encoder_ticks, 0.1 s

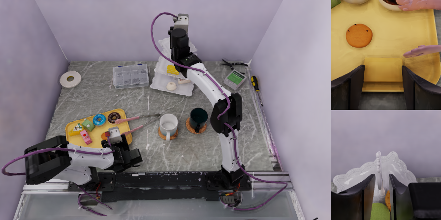R joints 29 123 120 -2 33 0, 591 -81 323, 99 -6 -9, -6 -100 5, 24. L joints -68 75 19 -30 -65 -84, 184 218 23, 85 30 -42, 33 -94 -2, 55. Camera -183 4 944, 52 -3 -86, -1 -100 2
2378,3450,3408,2022,2420,2051,24,1275,2906,2266,1707,1310,1089,55

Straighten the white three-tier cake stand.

2378,3450,3405,2024,2420,2052,13,1275,2906,2266,1707,1310,1089,48
